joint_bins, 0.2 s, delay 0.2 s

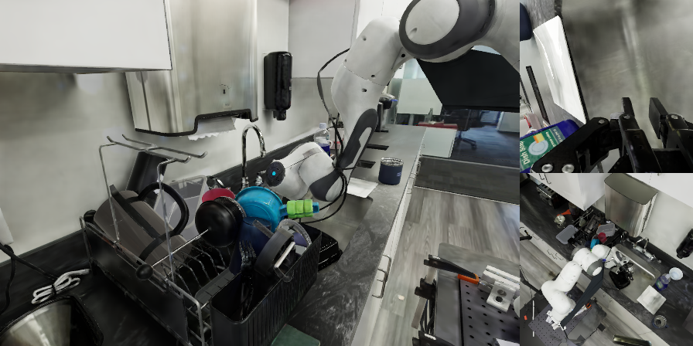R joints -7 46 0 -107 -73 120 65, 557 -255 10, -10 -82 -56, 23 53 -82, 22. Camera 256 568 437, 54 -77 -34, -82 -57 -1

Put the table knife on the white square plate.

115 129 145 127 159 149 122 65
